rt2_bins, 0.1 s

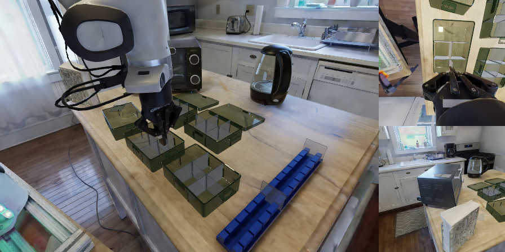R 325 -274 73, 2 -1 -100, 96 -28 2, 2. Camera 9 -560 384, 71 45 -54, 52 -85 -4

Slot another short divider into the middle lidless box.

0 128 128 127 128 128 128 255
